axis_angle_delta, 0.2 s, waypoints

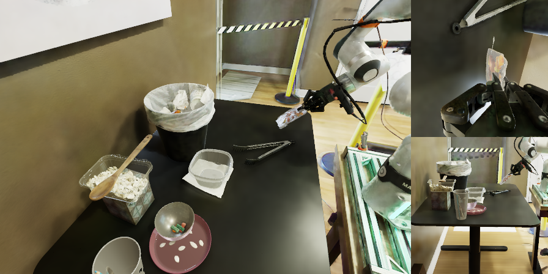R 276 -404 139, 73 17 -66, 63 19 75, 8. Camera 345 556 642, 33 -73 -60, -92 -38 -4

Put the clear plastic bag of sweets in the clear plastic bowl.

position: 1.2 3.8 2.7; rotation: -0.31 0.91 0.28 12.9; gripper: 0.0
